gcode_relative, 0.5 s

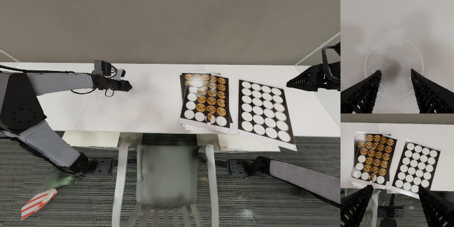R 275 -443 315, 48 0 -88, 0 -100 0, 94. L 487 308 31, 53 -24 -82, -21 -97 15, 63. Camera 53 2 562, 40 0 -91, 1 -100 0

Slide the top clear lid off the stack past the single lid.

T2 G91 G1 X-0.6 Y-1.3 Z-0.4 A-0.3 B0.3 C-0.4 S63.9
